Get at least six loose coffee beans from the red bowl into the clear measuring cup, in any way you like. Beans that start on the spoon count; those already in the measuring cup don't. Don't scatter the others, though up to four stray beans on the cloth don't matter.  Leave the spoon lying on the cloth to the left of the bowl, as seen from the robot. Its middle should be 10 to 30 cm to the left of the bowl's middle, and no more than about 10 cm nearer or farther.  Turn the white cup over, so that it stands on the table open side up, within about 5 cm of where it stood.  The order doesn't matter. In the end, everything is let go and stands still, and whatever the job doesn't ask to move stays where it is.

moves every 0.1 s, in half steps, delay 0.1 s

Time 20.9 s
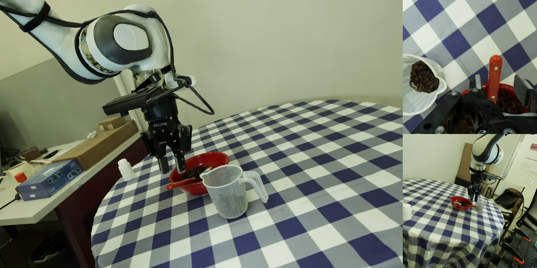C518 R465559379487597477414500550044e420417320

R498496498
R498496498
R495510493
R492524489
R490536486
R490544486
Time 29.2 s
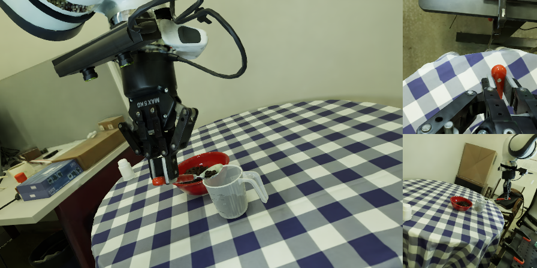C518 R475539331485593467409500542017e417404285

R517476541458502519490
R519482546458502521490
R520486548458502521490
R522492552458500521490
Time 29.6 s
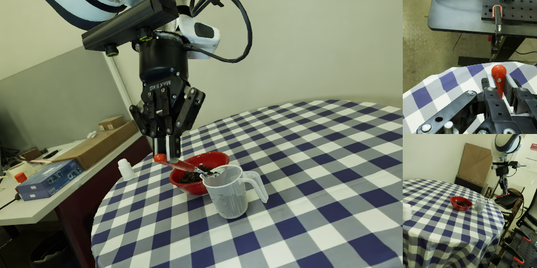C518 R477533335476582447410501543017e422409302

R522496552462500522490
R517502543472500520490
R516504539477500518490
R513500535481500517490
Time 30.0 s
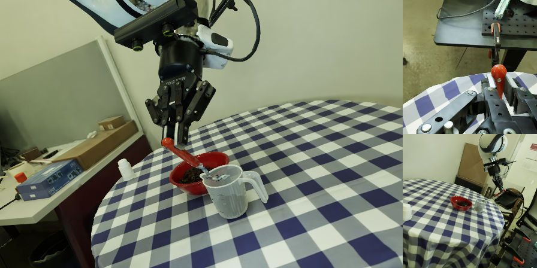C518 R479531340471569434410503543017e426417317

R509496532483502517490
R507498530485502516490
R506500525490502514490
R506502523491502515490
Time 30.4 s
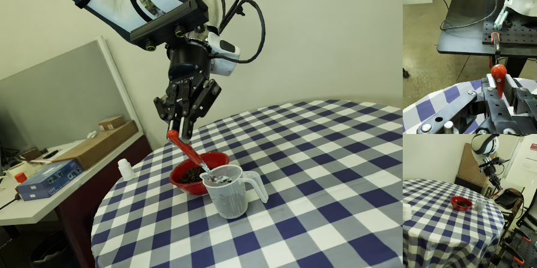C518 R481530343468560426409504542017e429425325

R504502523491502515490
R504500523491502515490
R503504519494502513490
R502506514498502512490
